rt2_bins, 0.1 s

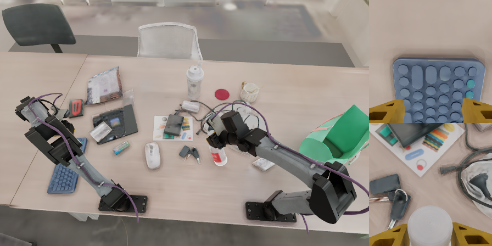R 273 -58 148, 43 49 -76, 73 -69 -3, 27. L 282 632 88, 12 1 -99, 10 -99 1, 42. Camera -139 36 912, 53 3 -85, 6 -100 0

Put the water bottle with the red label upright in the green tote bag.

0 124 122 128 139 116 125 243 134 128 120 127 134 127 140
